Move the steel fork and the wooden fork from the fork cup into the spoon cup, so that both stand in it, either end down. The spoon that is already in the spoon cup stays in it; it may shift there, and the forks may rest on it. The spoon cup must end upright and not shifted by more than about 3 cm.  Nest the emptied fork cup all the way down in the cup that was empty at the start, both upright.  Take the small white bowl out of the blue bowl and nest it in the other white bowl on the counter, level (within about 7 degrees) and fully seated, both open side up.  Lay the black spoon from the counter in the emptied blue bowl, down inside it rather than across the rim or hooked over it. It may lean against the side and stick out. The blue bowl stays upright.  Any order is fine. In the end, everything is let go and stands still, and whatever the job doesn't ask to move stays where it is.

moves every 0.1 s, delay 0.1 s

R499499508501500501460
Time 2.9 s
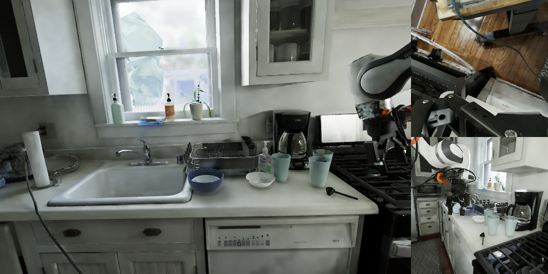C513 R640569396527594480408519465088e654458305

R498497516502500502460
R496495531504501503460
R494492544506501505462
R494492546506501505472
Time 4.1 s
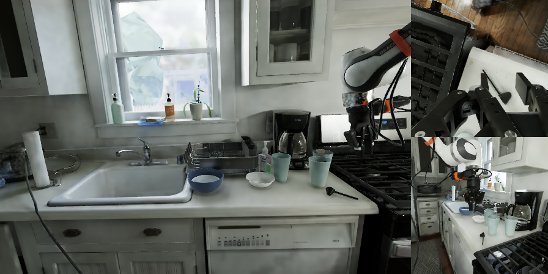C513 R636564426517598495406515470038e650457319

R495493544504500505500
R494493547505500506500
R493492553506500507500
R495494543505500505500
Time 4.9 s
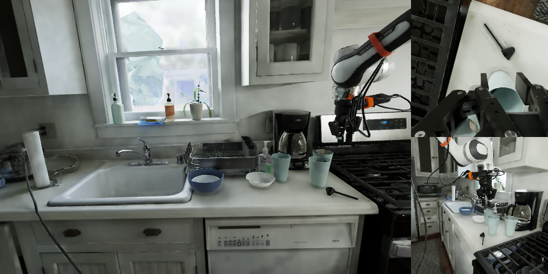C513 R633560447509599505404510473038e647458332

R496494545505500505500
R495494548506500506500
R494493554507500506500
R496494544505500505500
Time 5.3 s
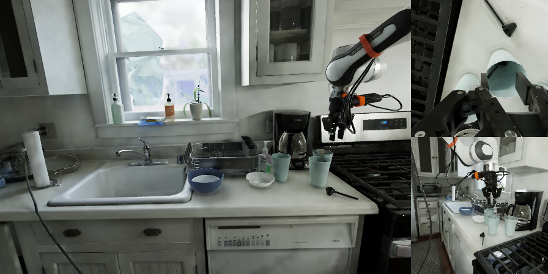C513 R631558460504599511403507475038e645459339

R496496546506500505500
R495496546506500505500
R495496546506500505500
R496497543506499505500
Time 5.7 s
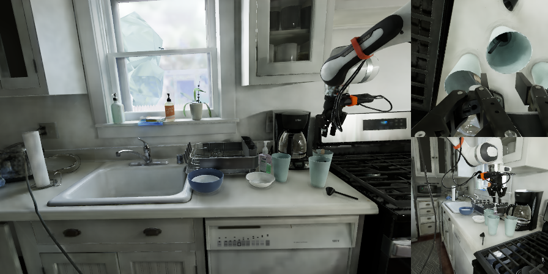C513 R629557470501599516403505476038e644461345

R497497534505499504500
R498500529504499503500
R498501525504499503500
R498501523504499503500
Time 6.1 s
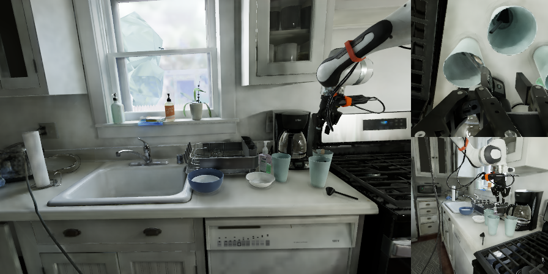C513 R628557478498598520403502477038e643463350

R499501521504499503500
R499501519503499503500
R499501518503499502500
R499500518503499502500
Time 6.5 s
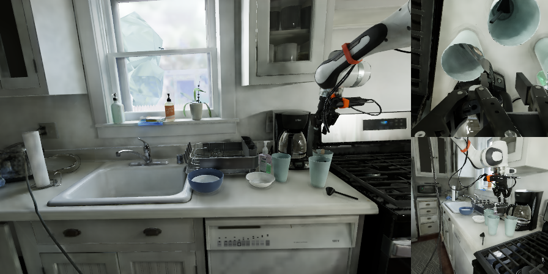C513 R628558482496597522403501477038e642464353

R499500518503499502500
R499500515503499502500
R500499512502499502500
R500498509
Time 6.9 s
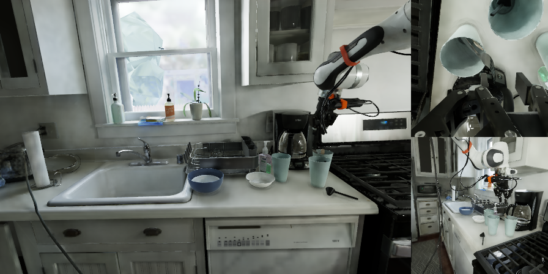C513 R627559485495597523403501478038e642465354

R501497508
R501497507
R500498507
R500498506
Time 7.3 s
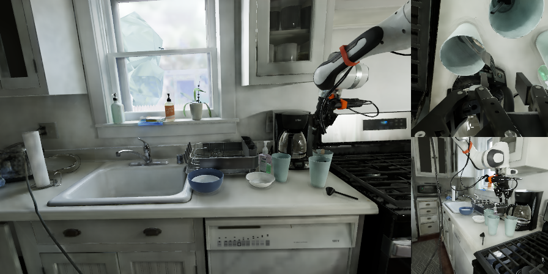C513 R627558485495597524403500477038e642465355

R500499505
R500500503
hold
hold
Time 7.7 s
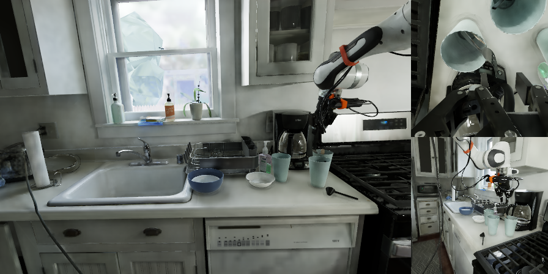C513 R628558487494597525403500477038e642465356

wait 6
R499507501
R498515503
R498524505501500500500
R498530506
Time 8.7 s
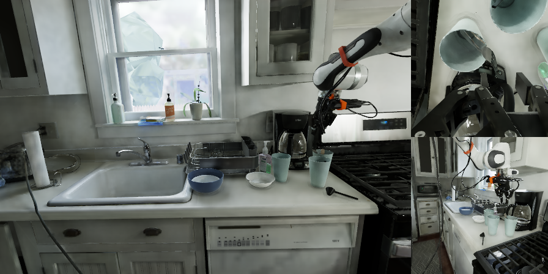C513 R627560488494597525403500477038e642466357

R499529505
R500526503
R500521502
R500516501
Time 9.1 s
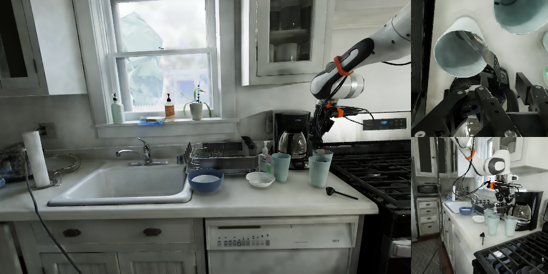C513 R627568490494597525403500477038e641468360

R500511500
R499509499
R499509499
R499510500
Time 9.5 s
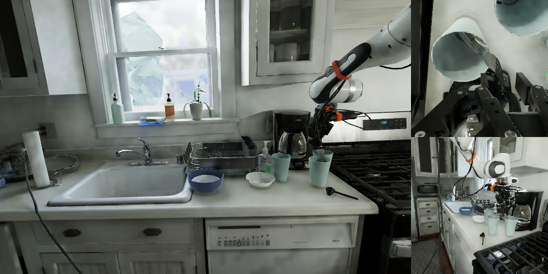C513 R627571491494597525403500477038e640469363

R499511500
R500511500
R500508499
R500505499
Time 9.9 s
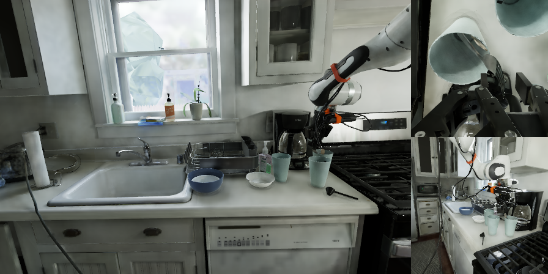C513 R626574491494597525403500477038e640470364

R500502498
R500501498
R500501498
R500501498
R500501498
R500501498
R500501498
R500501498
R500501498
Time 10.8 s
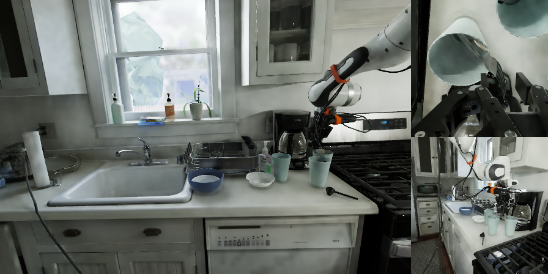C513 R626574491494597525403500477038e640470364

hold
hold
hold
hold
R500498499500499500462
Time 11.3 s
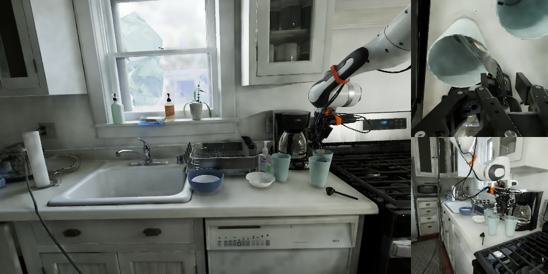C513 R626575491494597525403500477038e640470364

R500498499500499500462
R500498499500500500464
R500498499500500500474
R500498499500500500483
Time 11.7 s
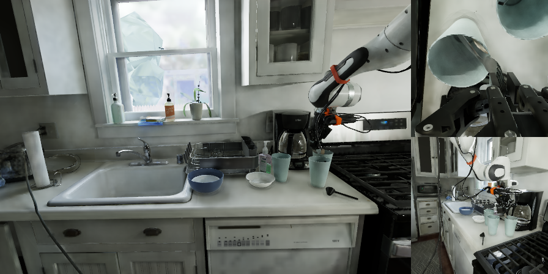C513 R626575491494597525403500476007e640470364

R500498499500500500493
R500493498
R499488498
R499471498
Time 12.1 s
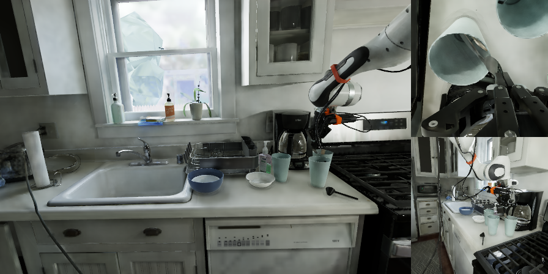C513 R626574491493596526403500476003e640470363

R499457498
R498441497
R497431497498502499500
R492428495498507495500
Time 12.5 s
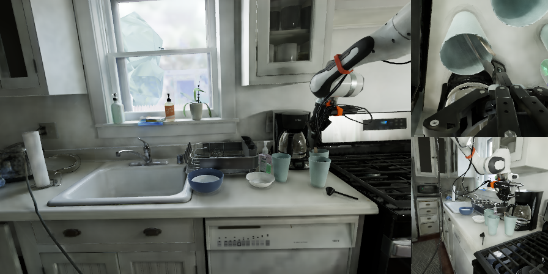C513 R625559491492596528403499475000e641467358

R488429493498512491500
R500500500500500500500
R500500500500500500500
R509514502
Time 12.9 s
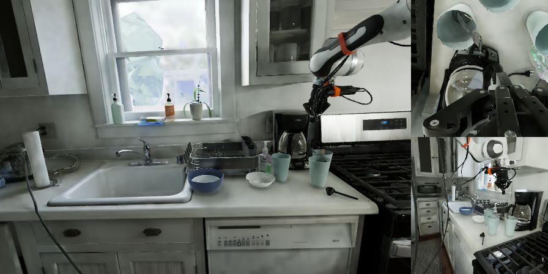C513 R622546489493596528403500478000e642464353

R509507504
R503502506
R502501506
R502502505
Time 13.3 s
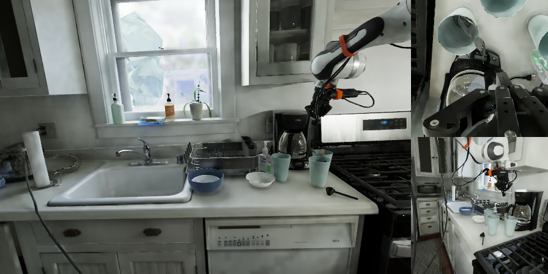C513 R623548489494596527402500478000e642464354

R503505505501502499538
R504509505501505500538
R506517505501510500536
R508525503501515501527
